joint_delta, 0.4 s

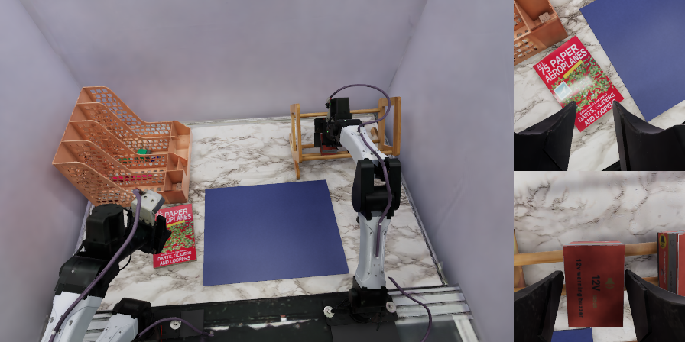R joints -1 130 109 -30 1 2, 565 -317 75, 62 -3 -78, -6 -100 0, 71. L joints -14 38 46 -44 14 10, 205 227 201, 70 -40 -59, -49 -87 0, 42. Camera -127 -18 934, 56 -2 -83, -7 -100 -2

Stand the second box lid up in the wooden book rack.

R497385458420493490501
